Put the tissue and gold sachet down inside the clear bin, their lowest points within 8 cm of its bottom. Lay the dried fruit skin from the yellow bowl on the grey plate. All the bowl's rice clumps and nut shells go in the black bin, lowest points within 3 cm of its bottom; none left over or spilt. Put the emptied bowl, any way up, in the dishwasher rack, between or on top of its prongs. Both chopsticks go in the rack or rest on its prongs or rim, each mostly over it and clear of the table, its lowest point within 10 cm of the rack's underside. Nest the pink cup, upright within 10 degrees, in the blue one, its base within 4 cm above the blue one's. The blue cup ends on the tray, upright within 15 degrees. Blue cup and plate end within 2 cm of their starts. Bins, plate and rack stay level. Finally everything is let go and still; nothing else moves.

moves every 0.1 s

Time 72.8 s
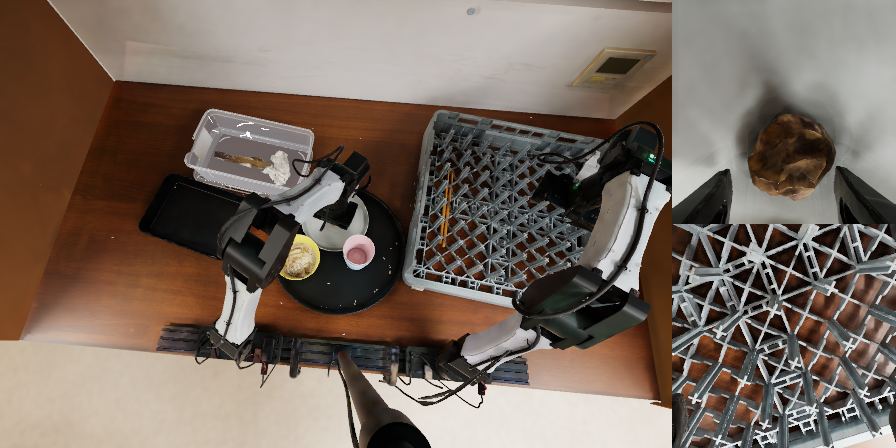C571 R623677320509599512584499446092 L500721328498600496592500461049

L498453501503501497500
L498436504506501494500
L479436495512503487500
L464443490517505480500
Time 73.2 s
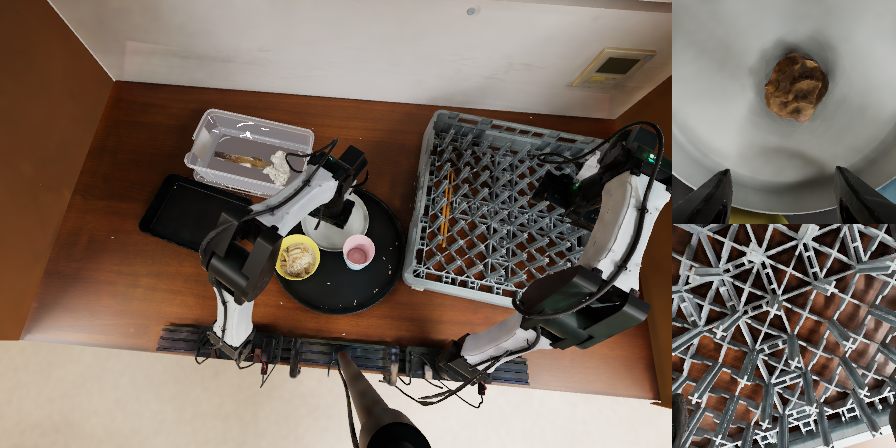C571 R623677320509599512584499446092 L496708325502600501592498460049

L441461474516508478500
L432475466515511477500
L439484464513513478495
L450485467513515479495
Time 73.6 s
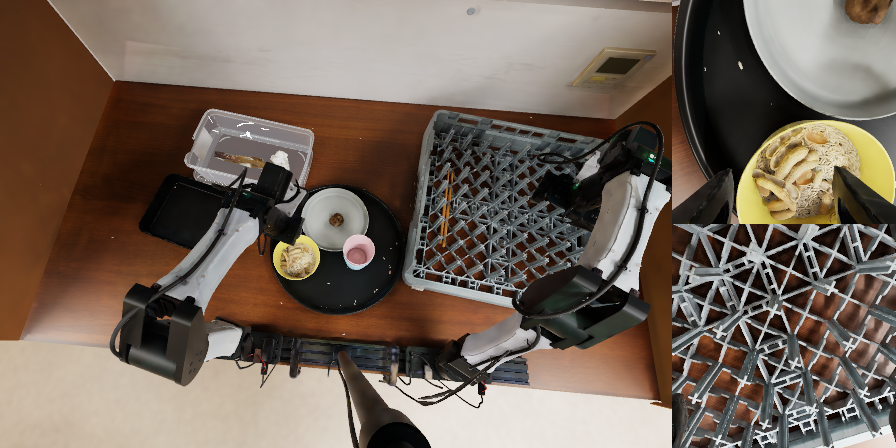C571 R623677320509599512584499446092 L471701314522596516590486458046

L470487477512515482484
L483489484511515486487
L497490491508513490494
L503492496506510493500
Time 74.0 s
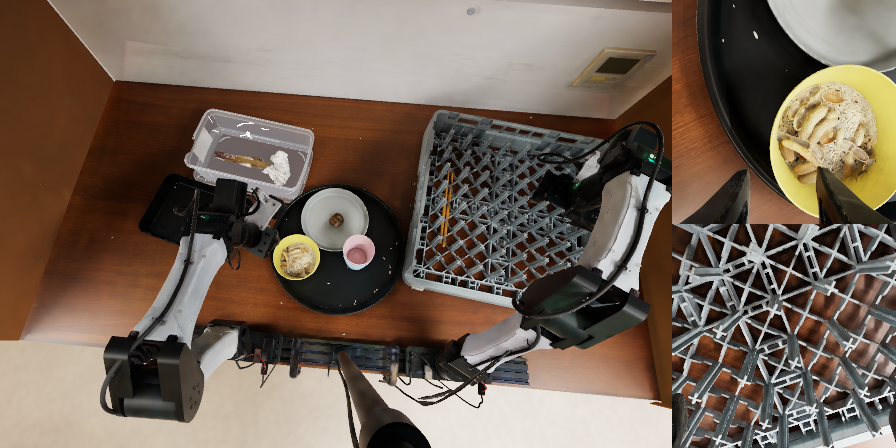C571 R623677320509599512584499446092 L463700310534592521584480449033

L505493498504507494500
L504494498503504495500
L503494498503503496500
L503494498502502497500
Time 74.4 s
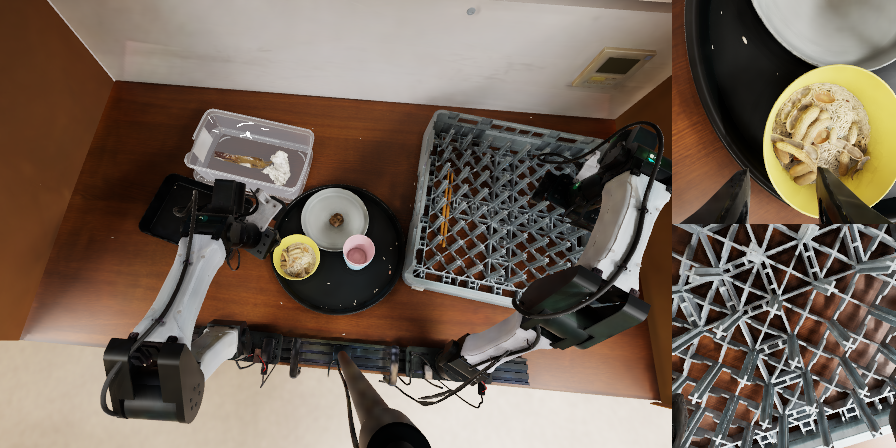C571 R623677320509599512584499446092 L464699309537591520582479446033

L502495499502501497500
L501497499
L500498499
hold
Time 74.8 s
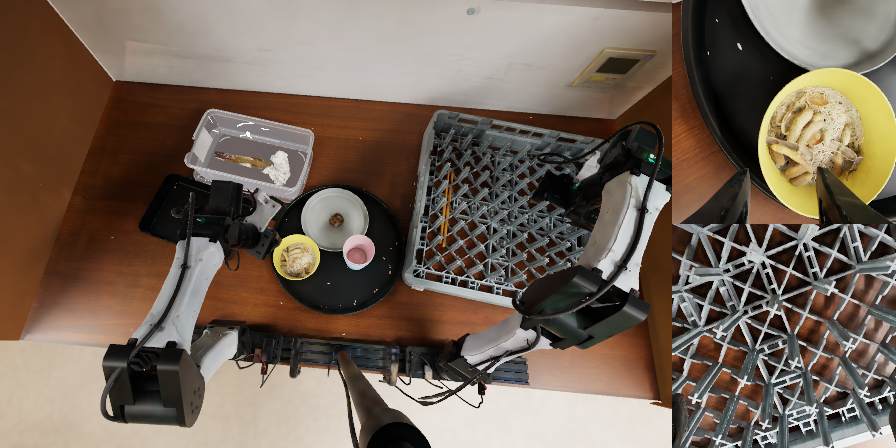C571 R623677320509599512584499446092 L465698309539589522581478445033

hold
hold
hold
L501506503504499498500
L501512506508498495500
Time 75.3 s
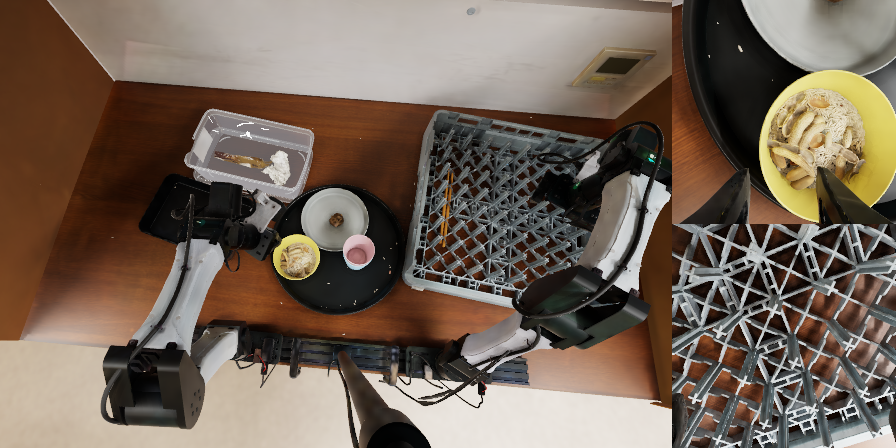C571 R623677320509599512584499446092 L465699310540588525581479445033

L503524510513496491500
L506532511517495487500
L508538503512496488500
L509539496505497490500
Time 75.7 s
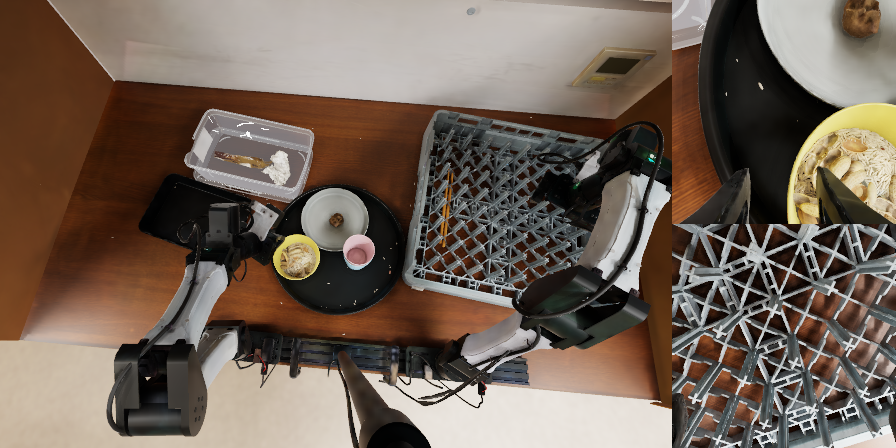C571 R623677320509599512584499446092 L465708315547577543581483443033

L509533494500498493500
L507529493496498496500
L505517495496499497500
L503508498497499498500
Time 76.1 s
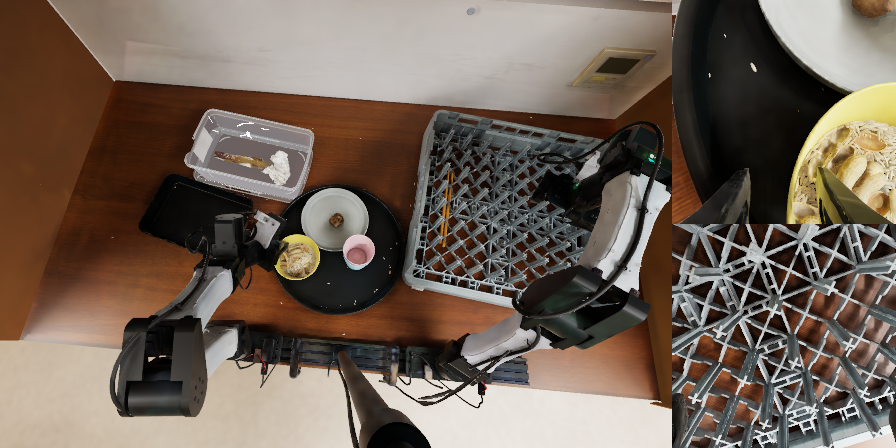C571 R623677320509599512584499446092 L467718313550574545581480444033

L503503500
L503502500
L502502500
L502502500
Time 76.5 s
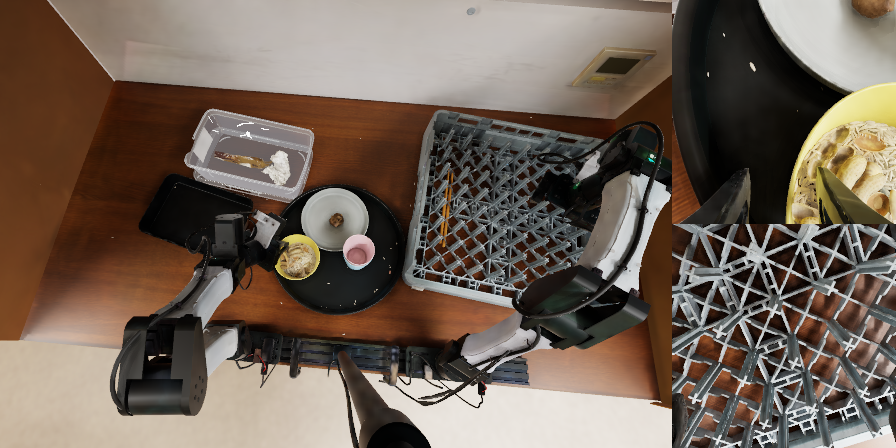C571 R623677320509599512584499446092 L467718313550574545581479445033

L502502500
L502501500
hold
hold
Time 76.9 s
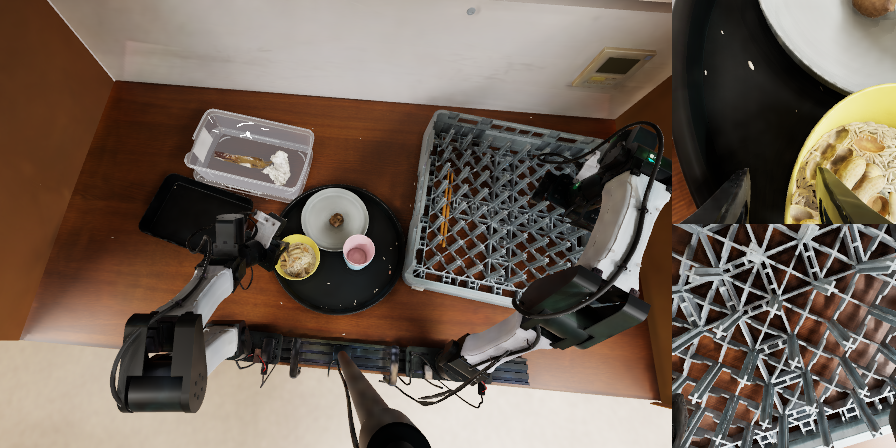C571 R623677320509599512584499446092 L467718313550574545581478445033

hold
hold
hold
L500500500500500500480
L500500500500500500480
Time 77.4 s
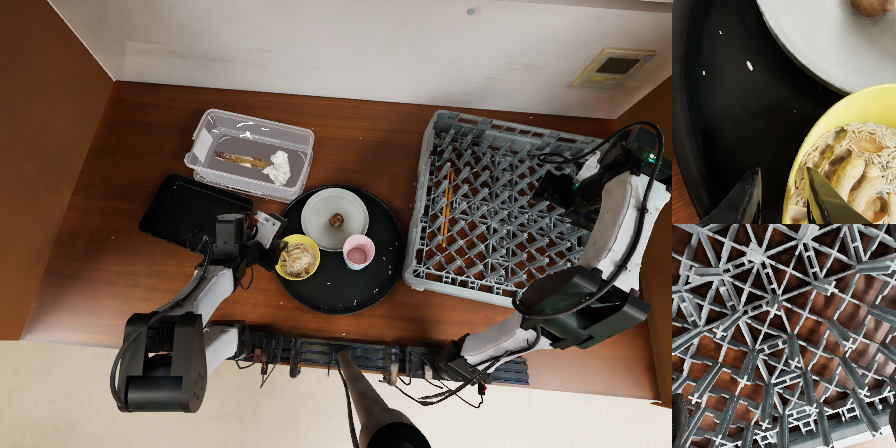C571 R623677320509599512584499446092 L467718313550574544581478445023

L500500500500500500486
L499500500500500501495
L499500500500500501489
L499500501500499501492
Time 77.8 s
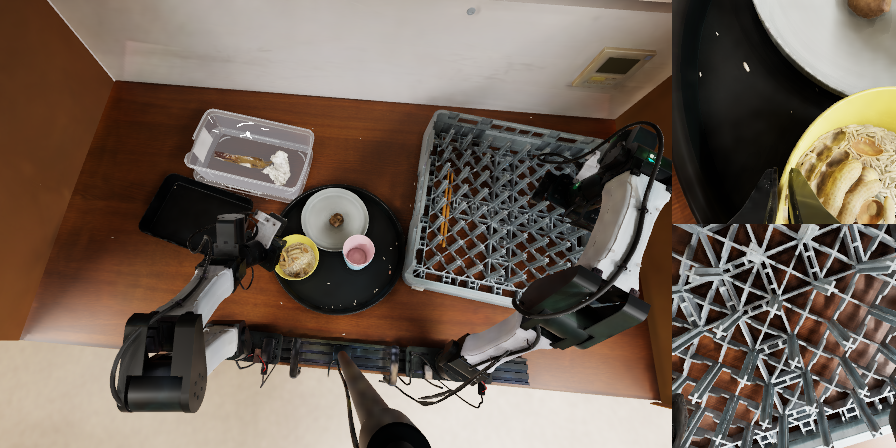C571 R623677320509599512584499446092 L468718313551574544580477445007

L499490503504500501493
L499481505507500501493
L498464505504500501493
L498452505499500500493
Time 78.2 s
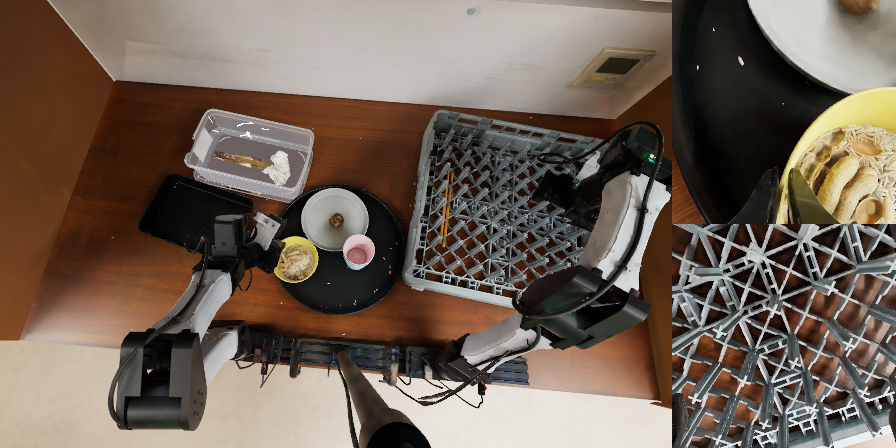C571 R623677320509599512584499446092 L467714310550576541581476446007

L491442514502498500493
L483438522507497500493
L463455523508492500493
L447469525508489500493
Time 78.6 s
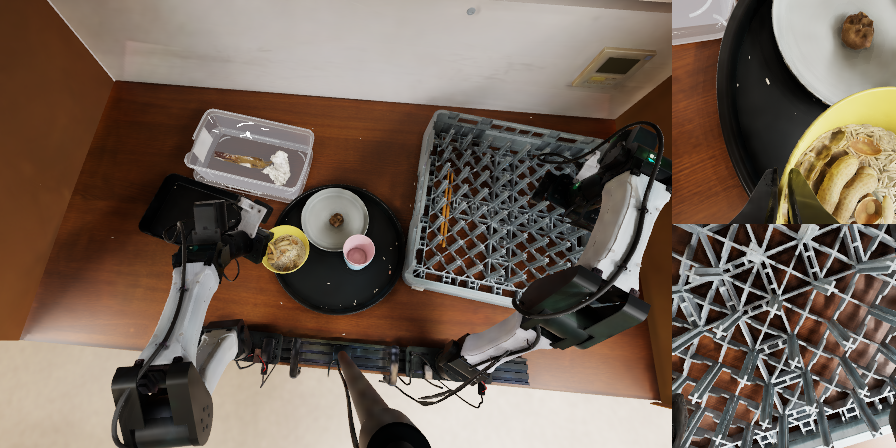C571 R623677320509599512584499446092 L459701314546577545585476454007

L436481525507488500493
L434487524506489500493
L433488523506489500493
L433488523506489501493
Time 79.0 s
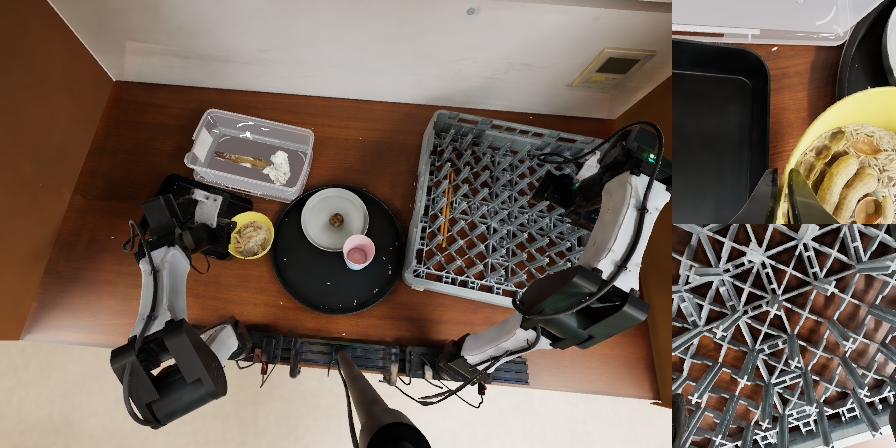C571 R623677320509599512584499446092 L436701320536577553593476471007

L432488524506488501493
L430489524506488501493
L428489524506487501493
L427489524506486501493
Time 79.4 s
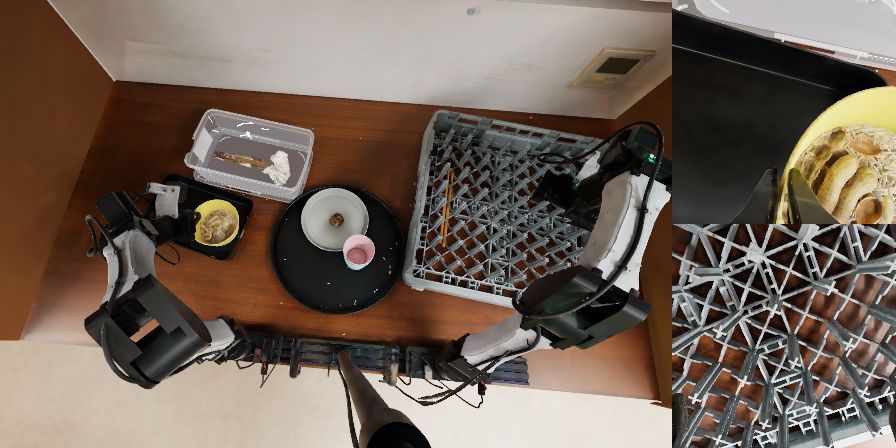C571 R623677320509599512584499446092 L412701326526577559597477488007

L432489523506487501493
L436490521505487501493
L449490517504489501493
L458490513504490500493
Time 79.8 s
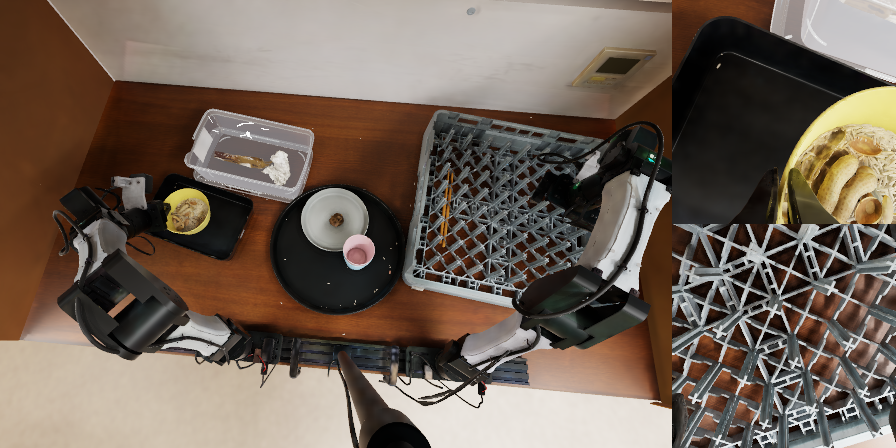C571 R623677320509599512584499446092 L394702332517576563598478500007

L473490509503494500493
L482490506503496501493
L489490504503498501493
L490490504503498501493
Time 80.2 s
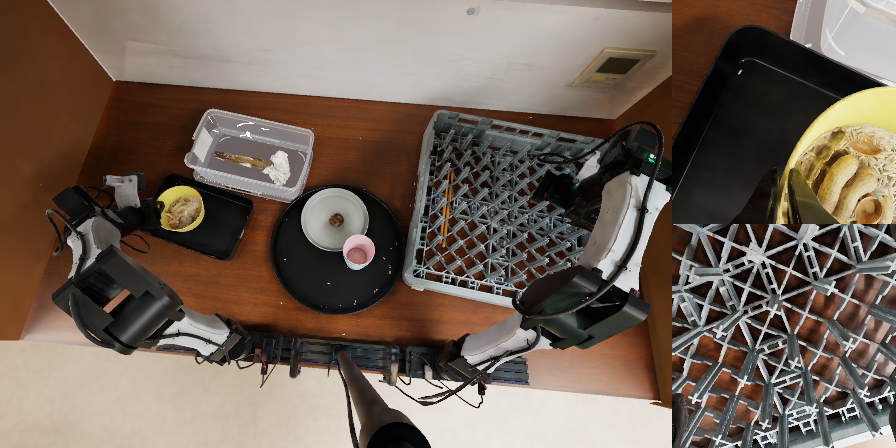C571 R623677320509599512584499446092 L391702333516576563597477503007

L490490504503498501493
L490490504503498501493
L492492503502498501493
L496495502
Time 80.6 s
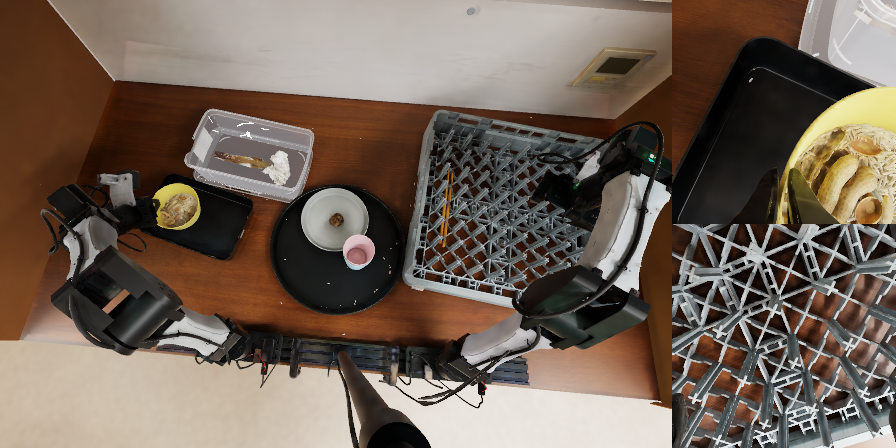C571 R623677320509599512584499446092 L389700334514575565598478504007

L498497501
L499498501
hold
hold
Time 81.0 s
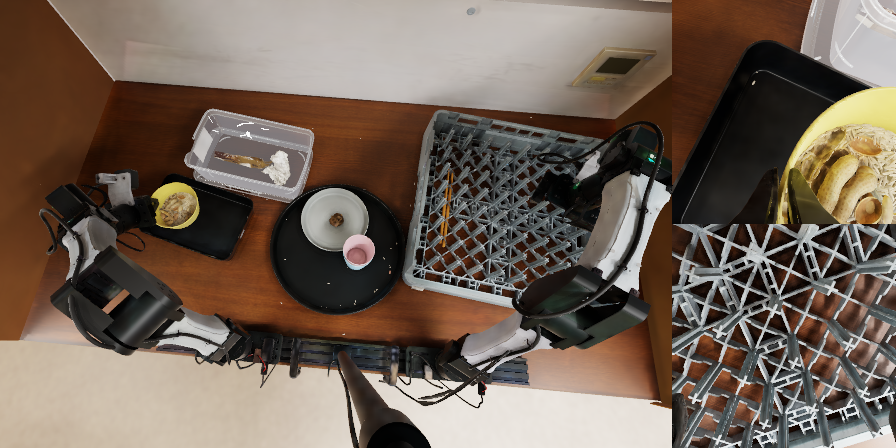C571 R623677320509599512584499446092 L389699334513575565598479505007

hold
L499497501501502506493
L497495502501503513493
L496493501499505522493
L496493498498506528493
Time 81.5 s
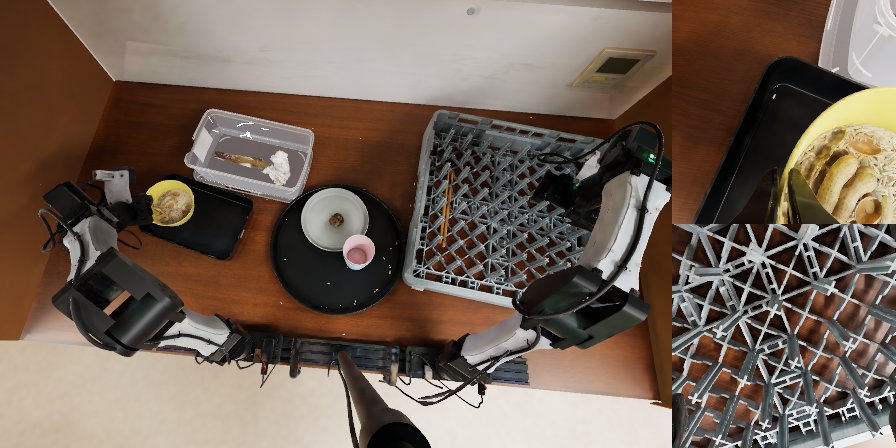C571 R623677320509599512584499446092 L385697336505574568600491503007

L500493498496509532493
L501496497494509533493
L502500496491510533493
L503501496489510534493
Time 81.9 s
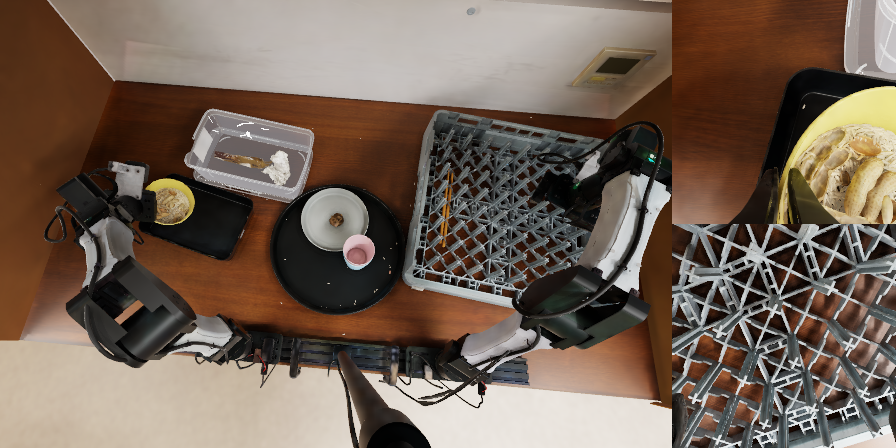C571 R623677320509599512584499446092 L385694338488573567597522493007

L503502496488511534493
L504502496487511534493
L504503495486510534493
L505503495485510534493
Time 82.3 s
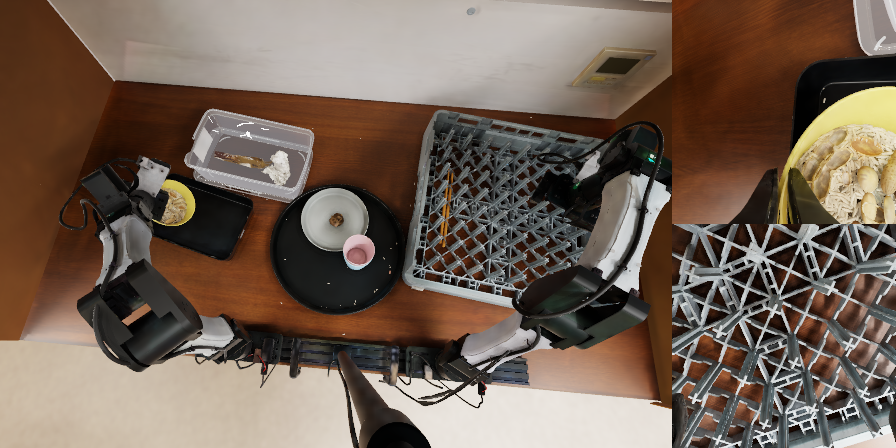C571 R623677320509599512584499446092 L387694340473573563584550479007

L507504494484508535493
L507503493483507535493
L508503492482506535493
L506501491482504536493
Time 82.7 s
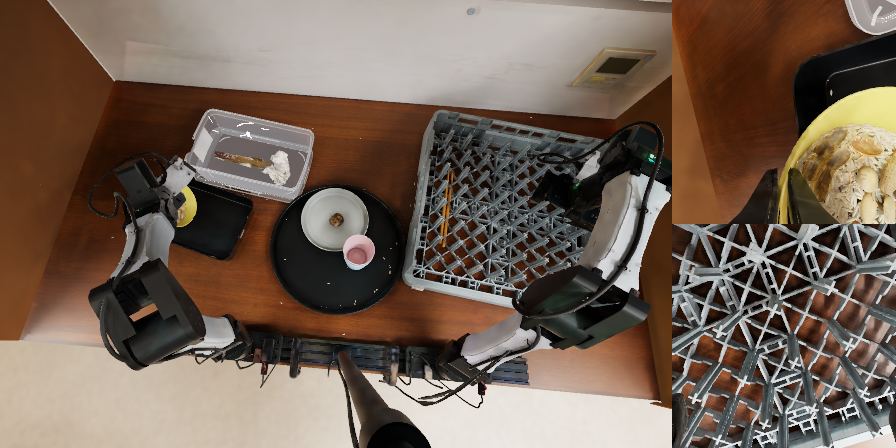C571 R623677320509599512584499446092 L391696343458569559562569463007

L506498490482502536493
L505498488481501535493
L504498487481499533493
L502500486482497531493
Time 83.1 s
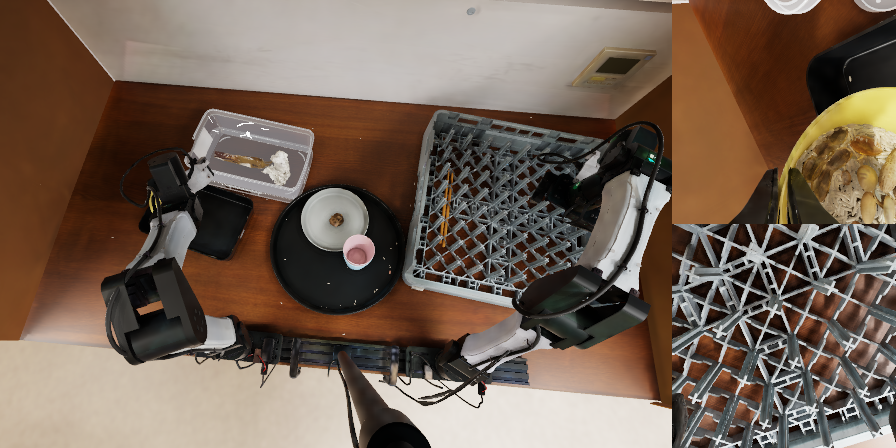C571 R623677320509599512584499446092 L396693346442560555536580452007

L502504485482496527493
L501508484482495525493
L501506484483495524493
L502503485484495523493
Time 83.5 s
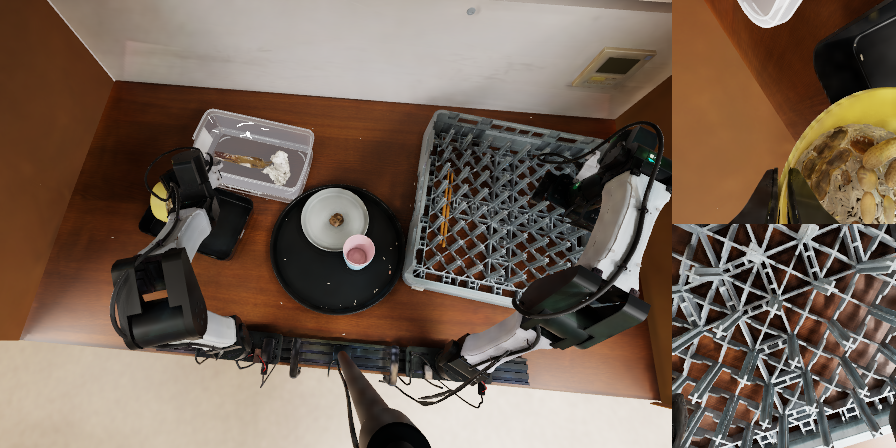C571 R623677320509599512584499446092 L398693346430551549519580444007

L502499484484494523493
L502496484485494523493
L502490484485493523493
L503487484484493524493
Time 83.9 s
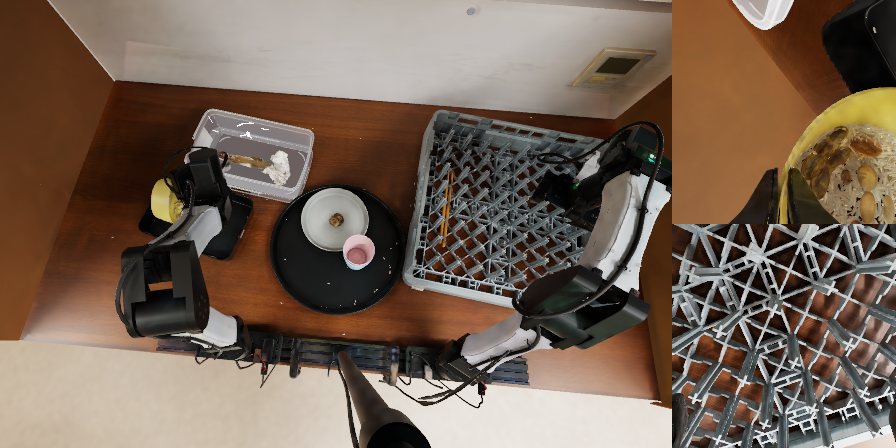C571 R623677320509599512584499446092 L400691346421541544505578437007

L503481486483491526493
L504475487482491529493
L502474488484490527493
L501476487485490523493
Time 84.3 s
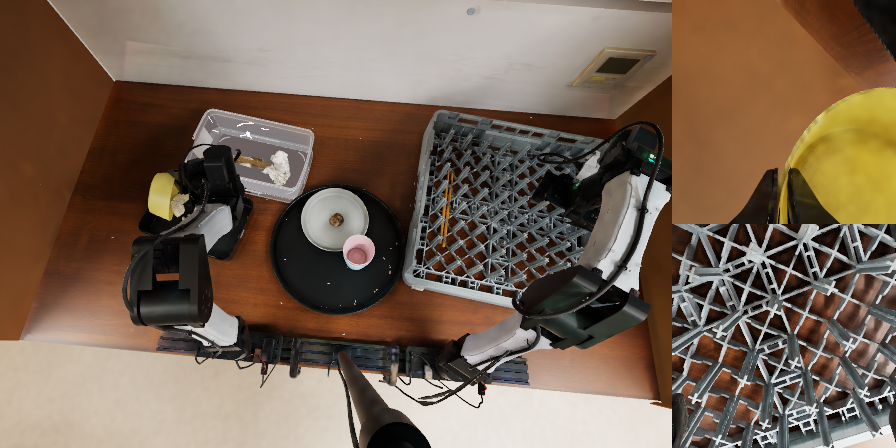C571 R623677320509599512584499446092 L402684347411526538491572431007

L500486486486491516493
L500493487489493511493
L501496490492495507493
L501498491494496505494
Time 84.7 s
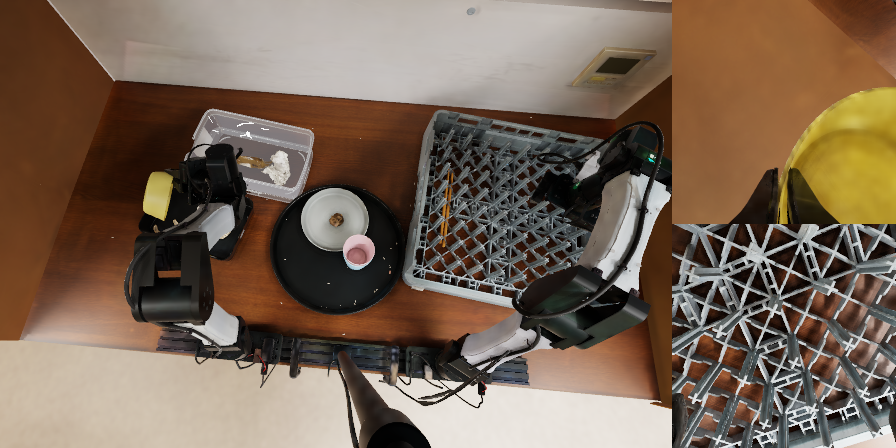C571 R623677320509599512584499446092 L401681346408521534488566426007

L502500492495496505494
L502500492495496504493
L501501492496497503494
L500500494497498502493
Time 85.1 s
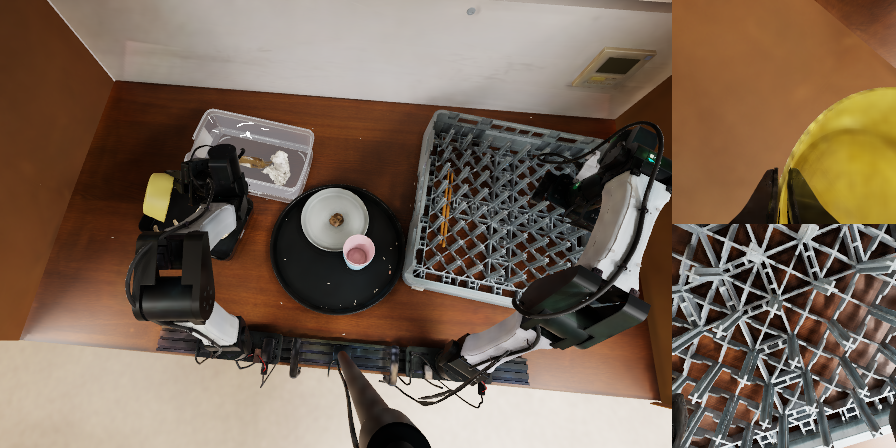C571 R623677320509599512584499446092 L402681344407519531487563424007

L500500496
L500501497
L501502498
L500502499
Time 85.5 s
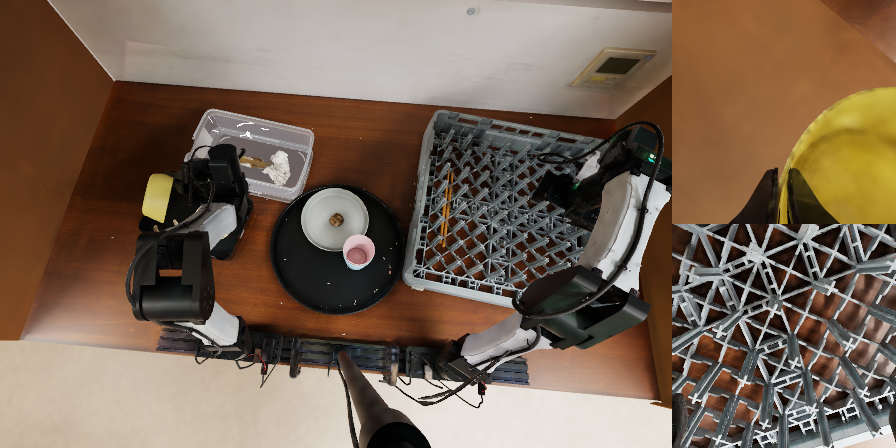C571 R623677320509599512584499446092 L402681344406518530487562423007

L500502499
L500502499
hold
hold
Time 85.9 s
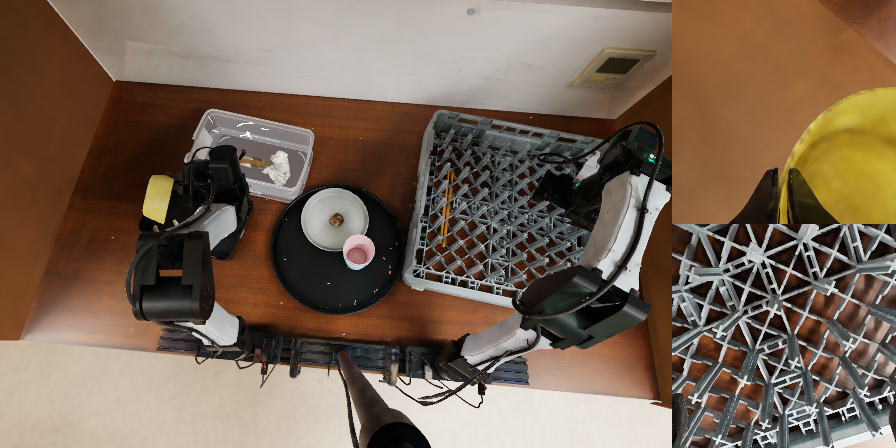C571 R623677320509599512584499446092 L402681344406518530487562422007

hold
hold
L500500500504500493494
L499500499508500487494
L498492502520499476494
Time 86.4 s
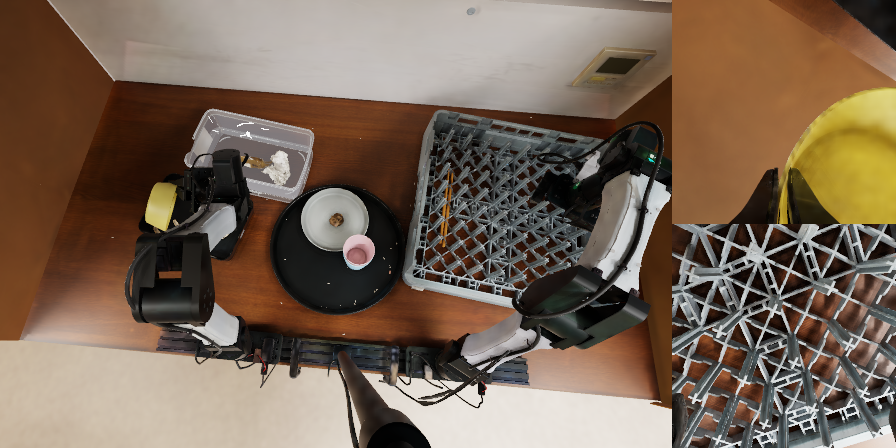C571 R623677320509599512584499446092 L402687341408528528490554416007

L497481508533497468494
L496480510539495462494
L497485511539494459494
L501489510536495457494
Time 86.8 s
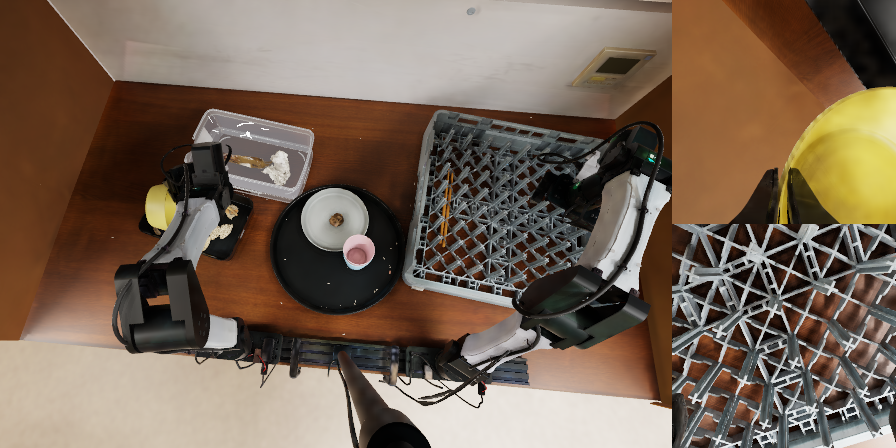C571 R623677320509599512584499446092 L401684339418547532513570430007

L504490510534496457494
L511488510533495457494
L518487510531495457494
L529485508529493457494
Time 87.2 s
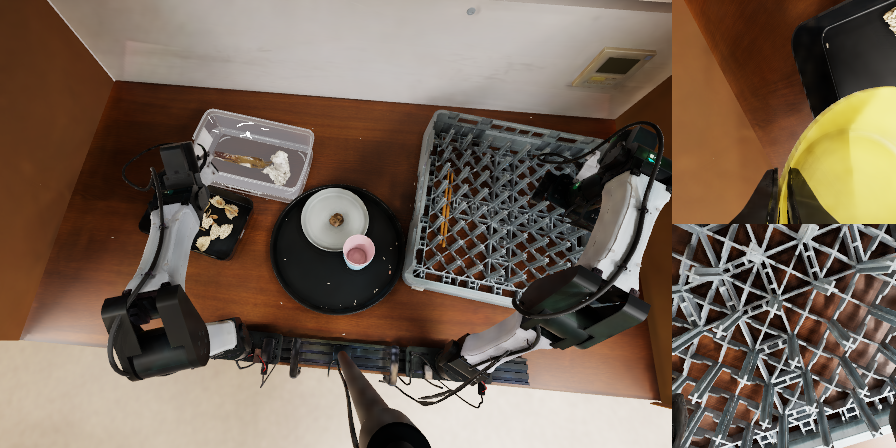C571 R623677320509599512584499446092 L403685338442569543551572452007

L538482507528492457494
L555478505526488457494
L568475503524484457494
L580474502522481456494
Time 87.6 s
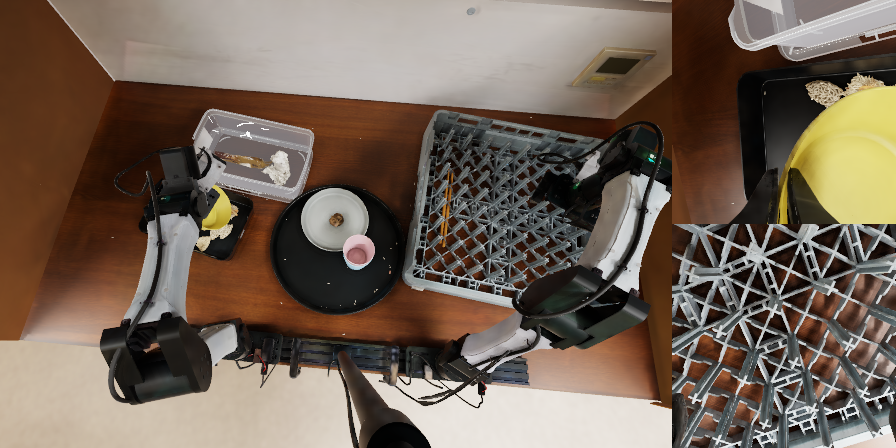C571 R623677320509599512584499446092 L419684335466579551580553471007

L586472501521479455494
L585473498518478456494
L584474497516478456494
L584477496513481460494
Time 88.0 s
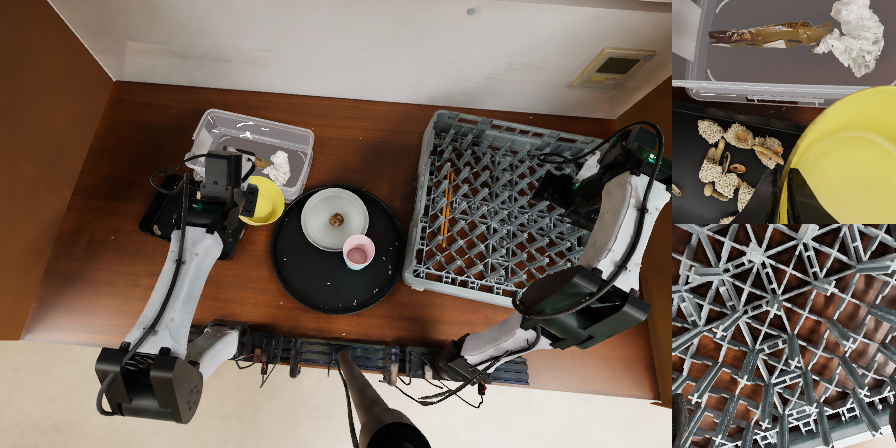C571 R623677320509599512584499446092 L448679333490580559597521489007

L584480493510484462494
L584485492507490467494
L582487492505494471494
L581493490502501478494
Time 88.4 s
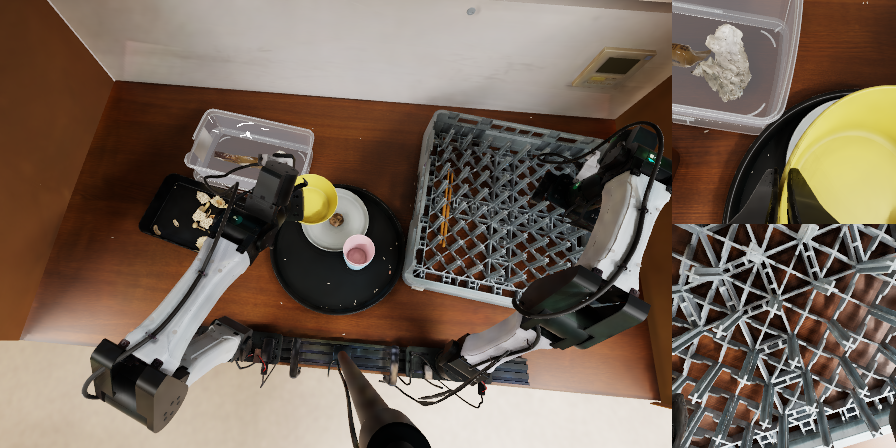C571 R623677320509599512584499446092 L474676330510576565599493492007

L580499491500505484494
L579502493499511490494
L580499495500514493494
L582496496501518495494
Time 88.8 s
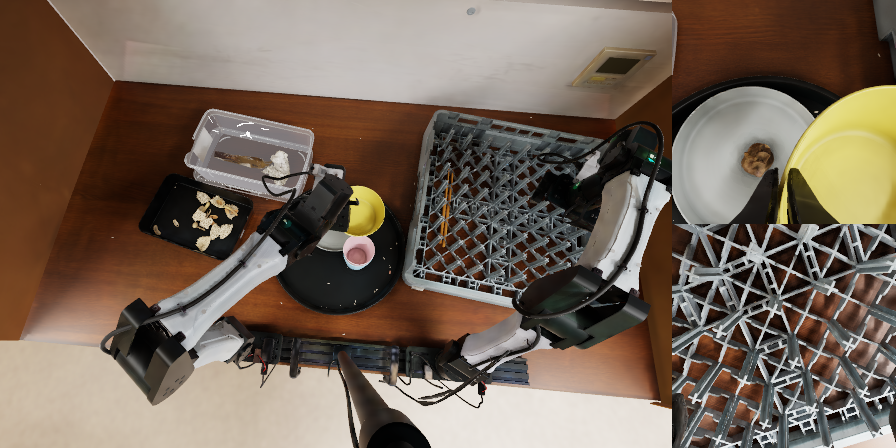C571 R623677320509599512584499446092 L502680326528575560596482478007

L584497494501520496494
L586498493500523497494
L587499491500525498494
L589499491500526497494
